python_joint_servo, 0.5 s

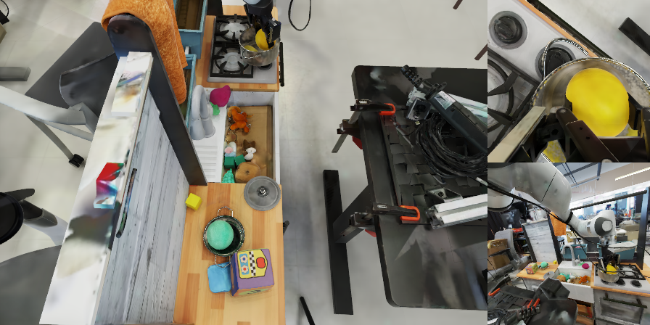R joints -22 69 -16 -64 11 124 -75, 592 -406 89, -17 -2 -99, -62 78 9, 56. Camera 600 366 775, 4 -45 -89, -100 -7 0
arm.servo_j([-0.389, 1.205, -0.280, -1.112, 0.197, 2.166, -1.312])
arm.gripper.move(0.056)

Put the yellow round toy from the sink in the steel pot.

arm.servo_j([-0.397, 1.232, -0.275, -1.090, 0.200, 2.200, -1.320])
arm.gripper.move(0.022)
